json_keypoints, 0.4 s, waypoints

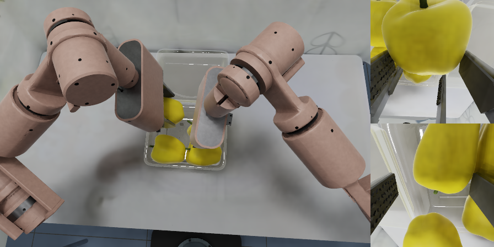R 479 -8 79, 15 17 -97, -98 14 -12, 75. L 488 63 125, 2 -25 -97, 100 10 0, 68. Camera 292 -22 711, 27 7 -96, 5 -100 -6
{"right": {"points": [461.7, -28.7, 196.3, 526.0, -15.1, 85.1, 432.5, -1.8, 73.5]}, "left": {"points": [485.4, 93.4, 241.1, 531.9, 67.1, 125.0, 444.3, 58.7, 125.2]}}

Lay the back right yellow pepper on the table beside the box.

{"right": {"points": [465.6, -28.8, 188.9, 529.4, -15.7, 77.5, 436.0, -2.4, 66.0]}, "left": {"points": [484.5, 94.9, 238.9, 529.1, 67.5, 123.0, 445.0, 59.7, 123.2]}}
